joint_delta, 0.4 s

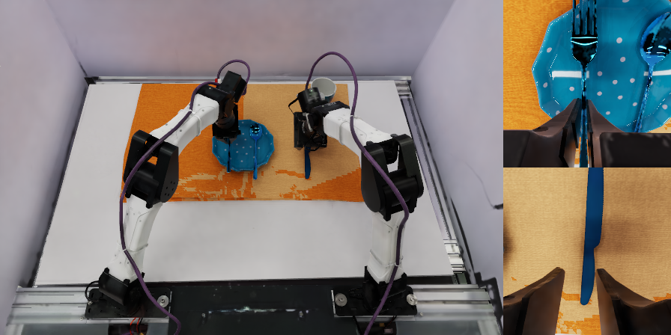R joints 19 118 89 -35 8 18, 444 -169 59, 45 1 -89, -1 -100 -1, 33. L joints -28 136 120 -52 -8 -28, 468 65 63, 38 -5 -92, 1 -100 6, 4. Camera -168 11 964, 51 -1 -86, -1 -100 1

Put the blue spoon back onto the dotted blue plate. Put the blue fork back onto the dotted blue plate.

R493486488514515493501 L493506473527500492496
